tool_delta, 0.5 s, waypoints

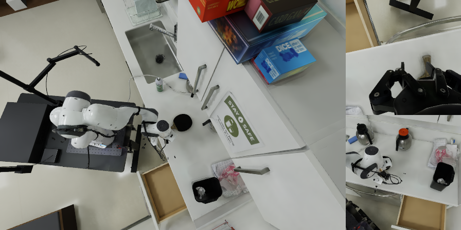R -58 1185 209, -1 100 0, -20 0 98, 60. Camera 1296, 0 95 31, 100 0 0

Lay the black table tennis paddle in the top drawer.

R454552516501494477499
